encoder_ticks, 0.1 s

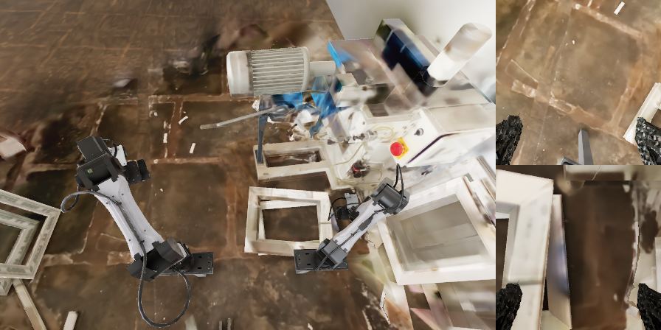R joints -49 140 44 32 -13 -47, 260 -520 226, 44 -18 -88, -3 -98 19, 93. L joints 35 77 98 -85 5 10, 233 418 703, 40 18 -90, 41 -91 0, 94. Camera -119 48 1375, 51 -3 -86, -3 -100 2
1489,3639,2545,2418,1896,1511,93,2448,2926,3163,1084,2104,2156,94

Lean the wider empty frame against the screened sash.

1564,3743,2574,2380,1906,1640,94,2448,2926,3163,1084,2104,2156,94
